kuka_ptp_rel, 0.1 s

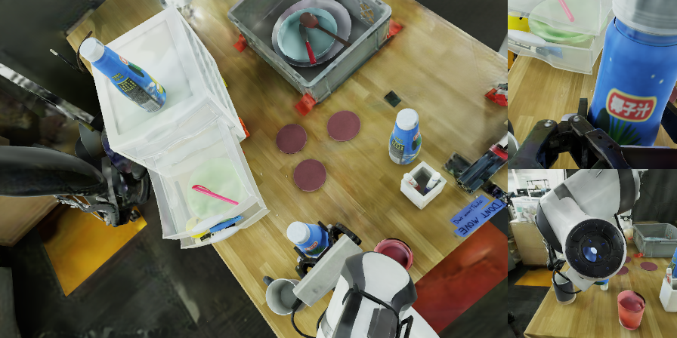R joints -42 19 21 -136 88 133 29, 550 -34 160, 55 66 -51, 77 -64 1, 67. Camera 467 -203 979, 26 35 -90, 11 -94 -33

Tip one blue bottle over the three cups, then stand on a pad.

PTP_REL {A1 -0.01, A2 0.16, A3 -0.09, A4 0.12, A5 -0.03, A6 -0.15, A7 -0.06}
GRIP(26.9)
